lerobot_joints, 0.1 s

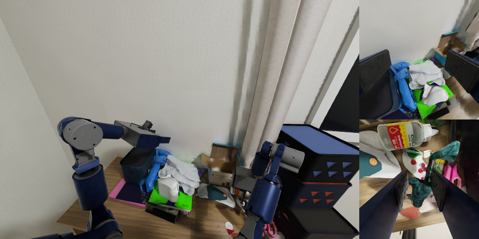R joints -63 122 111 -121 -49 120 -21, 458 -310 68, 8 -8 -99, -36 -93 4, 32. L joints -127 -126 121 -125 11 114 6, 564 84 333, 68 -53 -50, -61 -79 -1, 85. Torso joints 444. Base. Camera 106 0 621, 91 0 -41, 0 -100 1
{"right_j1.pos": -63.3, "right_j2.pos": 122.1, "right_j3.pos": 111.1, "right_j4.pos": -120.7, "right_j5.pos": -49.4, "right_j6.pos": 120.4, "right_j7.pos": -20.8, "right_grip.pos": 37, "left_j1.pos": -126.6, "left_j2.pos": -125.9, "left_j3.pos": 120.7, "left_j4.pos": -125.3, "left_j5.pos": 10.6, "left_j6.pos": 113.7, "left_j7.pos": 5.8, "left_grip.pos": 99, "t1.pos": 443.8, "forward.pos": 0.0, "left.pos": 0.0, "turn_left.pos": 0.0}

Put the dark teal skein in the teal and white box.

{"right_j1.pos": -61.1, "right_j2.pos": 125.6, "right_j3.pos": 106.6, "right_j4.pos": -119.0, "right_j5.pos": -53.6, "right_j6.pos": 118.3, "right_j7.pos": -10.6, "right_grip.pos": 25, "left_j1.pos": -126.6, "left_j2.pos": -125.9, "left_j3.pos": 120.7, "left_j4.pos": -125.3, "left_j5.pos": 10.6, "left_j6.pos": 113.7, "left_j7.pos": 5.8, "left_grip.pos": 100, "t1.pos": 443.8, "forward.pos": 0.0, "left.pos": 0.0, "turn_left.pos": 0.0}
